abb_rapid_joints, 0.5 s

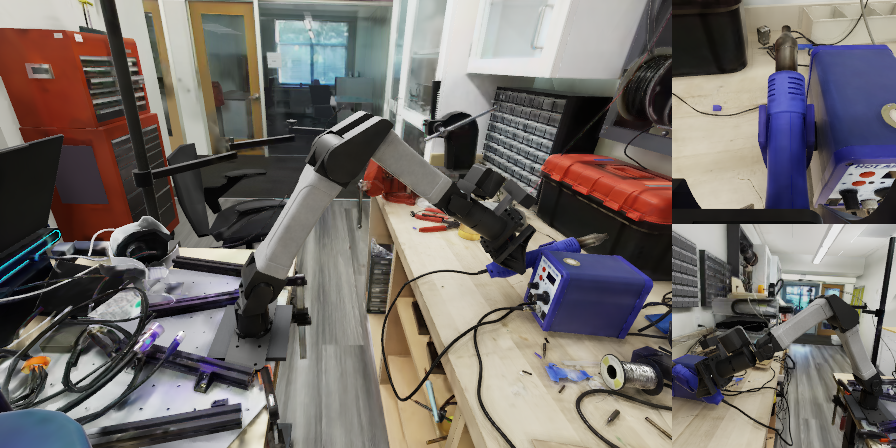R joints 17 122 86 5 23 13, 564 113 77, 87 -14 -48, -16 -99 0, 55. Camera 131 -487 467, 4 90 -44, 100 -4 3
MoveAbsJ [16.9,122.3,86.3,4.8,22.5,13.0], vmax, fine, tool0;
g_MoveTo 55.4;

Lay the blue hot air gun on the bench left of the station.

MoveAbsJ [16.9,122.4,86.4,4.8,22.8,12.6], vmax, fine, tool0;
g_MoveTo 13.3;
